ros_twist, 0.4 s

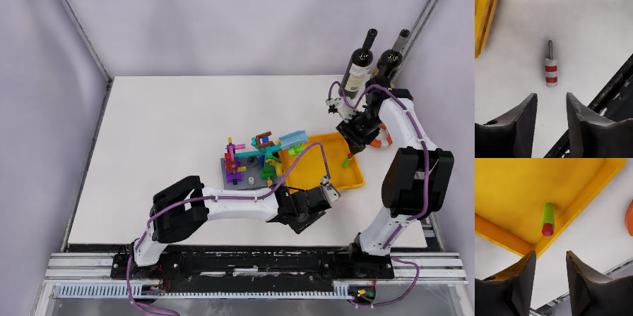R 340 -330 128, 18 18 -97, 71 -71 0, 32. L 129 -147 54, 27 -41 -87, -84 -54 -1, 27. Camera -170 12 970, 49 3 -87, 1 -100 -3

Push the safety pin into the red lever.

right_twist: {linear: {x: 0.001, y: -0.001, z: 0.000}, angular: {x: 0.00, y: 0.00, z: 0.00}}
right_gripper: {position: 0.033}
left_twist: {linear: {x: 0.008, y: -0.014, z: -0.066}, angular: {x: 0.00, y: 0.00, z: 0.02}}
left_gripper: {position: 0.029}
